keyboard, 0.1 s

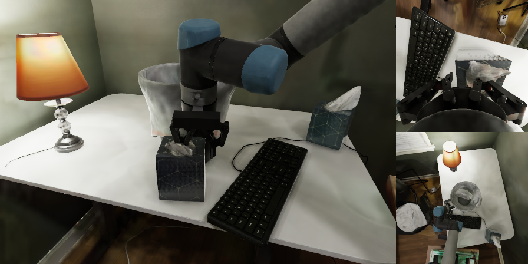R 5 314 524, 1 98 21, -100 0 8, 50. Camera 433, 0 44 90, 100 0 0

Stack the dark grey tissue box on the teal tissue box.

> f1 x4
